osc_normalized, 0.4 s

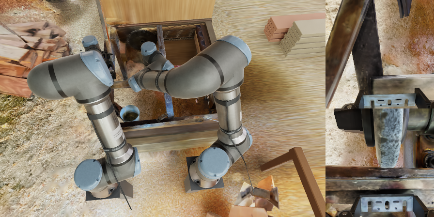R 542 -34 23, 0 -3 -100, -3 -100 3, 73. L 594 260 19, -10 -2 -99, -8 -100 3, 73. Camera -153 -47 1011, 47 -2 -88, -9 -100 -2

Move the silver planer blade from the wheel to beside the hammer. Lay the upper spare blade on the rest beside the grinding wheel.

[-0.001, -0.003, 0.002, 0.000, 0.000, 0.000, -0.45, 0.003, -0.001, -0.001, 0.000, 0.000, 0.000, -0.43]
